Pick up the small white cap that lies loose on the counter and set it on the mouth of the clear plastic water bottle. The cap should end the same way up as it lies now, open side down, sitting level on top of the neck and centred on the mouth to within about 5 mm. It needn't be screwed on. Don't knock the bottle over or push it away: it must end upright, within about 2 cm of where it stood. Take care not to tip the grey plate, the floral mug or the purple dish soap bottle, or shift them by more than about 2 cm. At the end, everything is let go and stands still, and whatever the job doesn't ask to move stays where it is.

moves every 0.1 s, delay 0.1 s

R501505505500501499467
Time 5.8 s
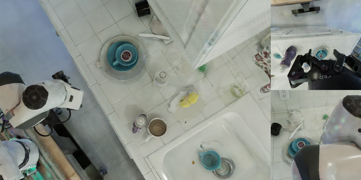C580 R445803307513596524452485586087e344719219

R501511509500502498467
R502523520499504497469
R503534530499507495480
R504547542498510494490
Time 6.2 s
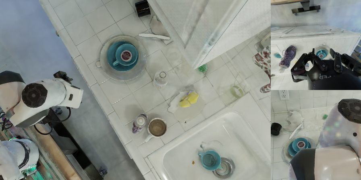C580 R446805308515596524452486587064e344718220

R505556551498511493500
R506562555498512493500
R508564556498513493500
R511566554498513493500
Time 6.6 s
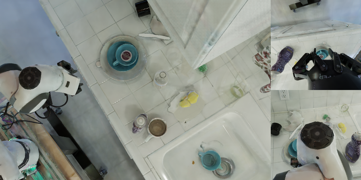C580 R446818320525595520459491591054e352712232

R513566556498513493500
R514562555500511495500
R511555548500509498500e590503553
R513540545504508499500e597505526
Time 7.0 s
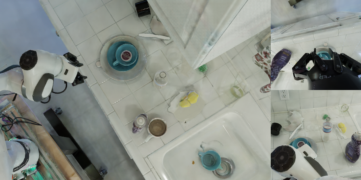C580 R448839333538592510470502595054e367709256

R512532542505507500500e614510500
R513522536506507500500e601512490
R515524534505508499500e606521487
R516522531505508499500
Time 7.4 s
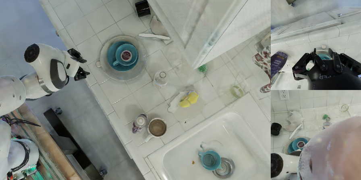C580 R450849340541591508475503597054e389710261

R515523527504507500500
R511520521502505501500
R508516515501504500500
R506510511501503500500
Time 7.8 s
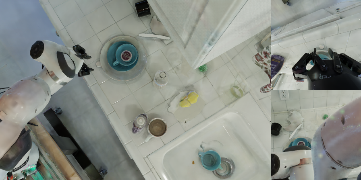C580 R453854345543590508479501598054e408715259

R505504508
R505501505
R506499504
R506499503500501497500
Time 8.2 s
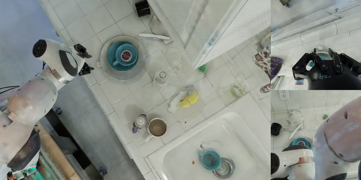C580 R454857347541591508481499598054e414718259

R505499503
R503500502
hold
hold
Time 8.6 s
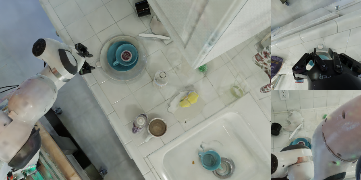C580 R455856347543590508482500598054e414718260

hold
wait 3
R503505500
R507511501
R511518501
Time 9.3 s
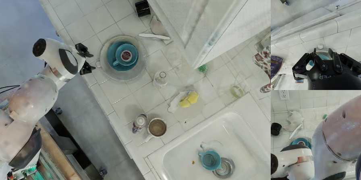C580 R456857347544590508482500598054e415719260

R513523503
R512524504
R511523505
R508519506
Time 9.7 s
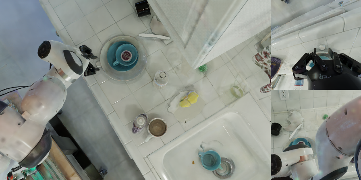C580 R460862347544589508482501598054e421722260

R506514506
R503508505
R501503504
R500500503
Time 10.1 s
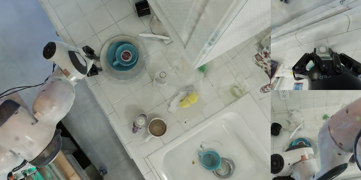C580 R461867348543590508482500598054e426726261

R500498502
R500498501
hold
hold
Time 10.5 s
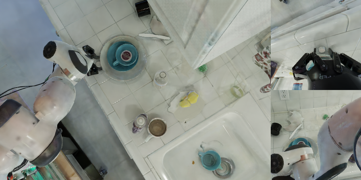C580 R461867348543590508482500598054e427727261

hold
R501499499500500500460
R501499499500500500460
R501499499500500500460
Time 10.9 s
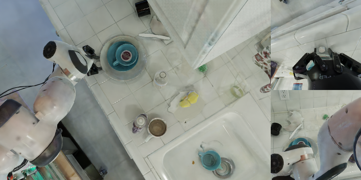C580 R461867348543590508482500598051e427727261

R500499499500500500460
R500499500500500500469
R500499500500500500475
R500499500500500500475
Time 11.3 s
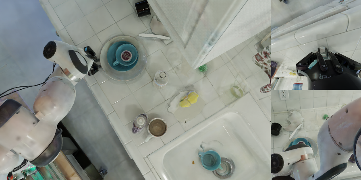C580 R462867348543590508482500598025e426726261

R500499500500500500475
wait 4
R497497499
R493495498
R487485495
R481476491
R486459483
R495445474
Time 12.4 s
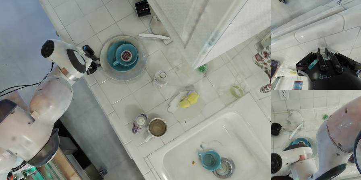C580 R460863349543590509483499599025e422724260

R516434465
R527435461497499498490
R527449464497498496490
R532454465496498495490
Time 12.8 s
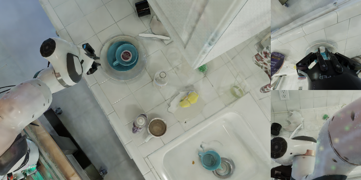C580 R464845345540591510484496599025e403713257

R523469472496498495490
R533461472497498496490
R544456473498498497490
R555450473499497499490
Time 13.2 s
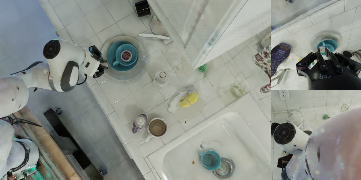C580 R473833337543590508485499599025e384709262

R564451477499497500490
R568456481498497502490
R572465487498497504490
R575473492499497505490
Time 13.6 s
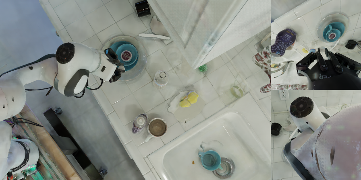C580 R493815330548588508484500599025e381709260

R576485495499497506490
R577494495499497506490
R571504495499497506490
R565510496500497506490
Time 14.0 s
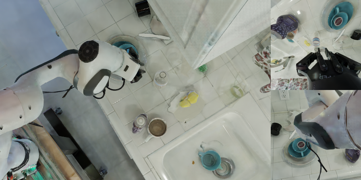C580 R513805327548588507485501599025e393710256

R553515497500497505490
R544516498500497505490
R532516499499497504490
R523514499498497504490
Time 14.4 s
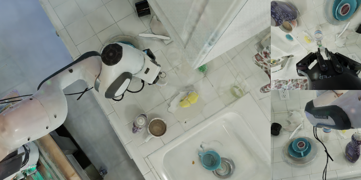C580 R527806326546588508484499599025e407714253

R515512499498497503490
R509511499498498503490
R506511499498498503490
R505511498498498503490
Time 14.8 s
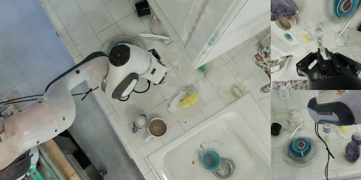C580 R531806326545589509484498599025e412716252

R504511498498498503490
R504511497498498503490
R504510498498498502490
R504507499
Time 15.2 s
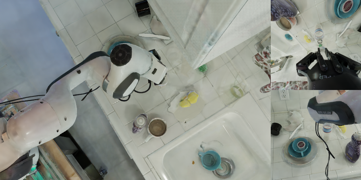C580 R531808325544590508483499599025e413716252

R503504500
hold
hold
R499497500
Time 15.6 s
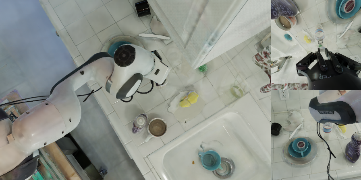C580 R533810325543590508482500598025e415717252

R498498500
R498498499
R498499498
R498499498
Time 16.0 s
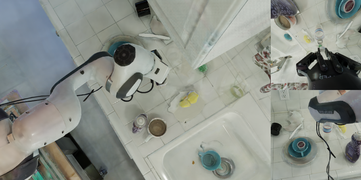C580 R533809326543590508482500598025e415717252

R498499498
R498499498
R498499498
R498499498
R498499498
R498500498
R498501499
R498502499
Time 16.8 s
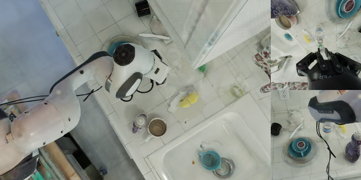C580 R533809326543590508482500598025e415717252

R498502499
hold
hold
hold
hold
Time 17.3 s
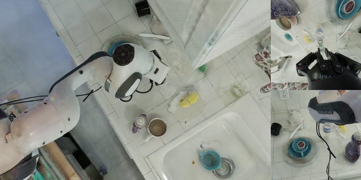C580 R532809325543590507482501598025e414717252

hold
R501507499
R501514498
R501518498
R502517500
R503516503
R504515506
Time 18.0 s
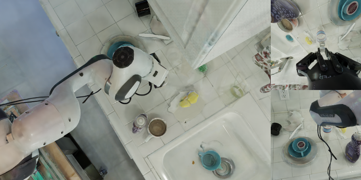C580 R531812323542590506483502598025e414717252

R505514507
R505513508
R505513509
R505514509
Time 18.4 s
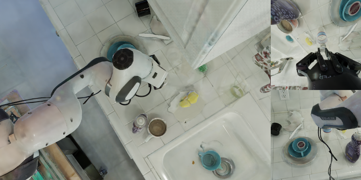C580 R531815322543590506483502599025e415717251

R505511509
R505509509
R504509509
R503509509
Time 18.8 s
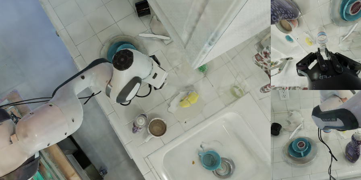C580 R531816322543590506483502599025e416718251

R503509509
R503509509
R503508507
R504505506
R504499503
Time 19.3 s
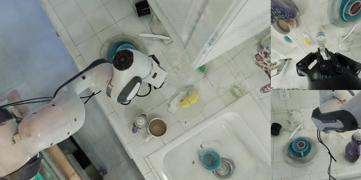C580 R531819324543590507482501598025e417719251

R503498501
R502498500
R502498500
R501498500
R501498500
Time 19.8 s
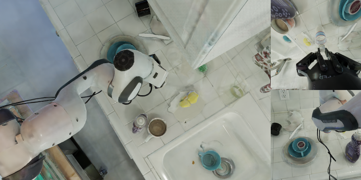C580 R532819325543590508482500598025e418719251

R500498500
hold
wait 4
R500500499500500500529
R500499499500500500529
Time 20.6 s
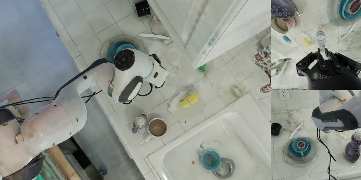C580 R532819325543590508482500598025e419719251

R500499499500500500529
R500500499500500500521
R499500499500500500511
hold
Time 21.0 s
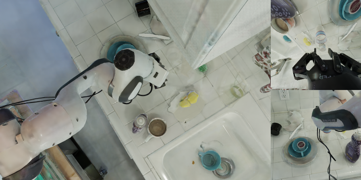C580 R532819325543590508482500598053e419719251

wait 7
R493492498
R487484497
R475469495500500500534
R463456493500500501534
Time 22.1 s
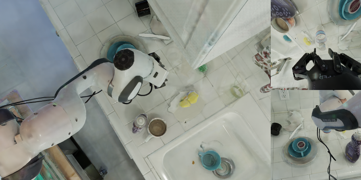C580 R532817325544590508483499598055e417718251

R457452490499499501531
R456452487497499500521
R466468487497499499512
R476484488497499499500
